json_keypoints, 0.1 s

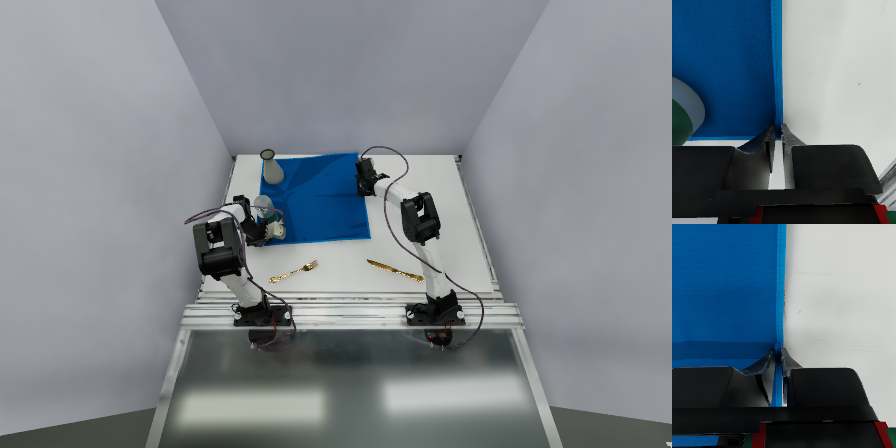R 542 -81 18, 63 5 -77, 9 -100 1, 9. L 283 351 18, 3 -31 -95, -100 -9 -1, 8. Camera -181 43 972, 50 0 -86, 0 -100 0
{"right": {"points": [465.7, -86.4, 111.0, 540.2, -66.5, 17.9, 542.8, -95.0, 18.4]}, "left": {"points": [279.3, 388.7, 131.5, 269.1, 350.2, 17.4, 297.4, 352.7, 17.6]}}

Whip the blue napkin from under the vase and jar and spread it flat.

{"right": {"points": [469.4, -84.1, 113.0, 546.5, -66.3, 22.1, 548.5, -86.1, 22.2]}, "left": {"points": [277.1, 390.6, 135.4, 269.5, 355.7, 20.4, 289.4, 357.7, 20.2]}}
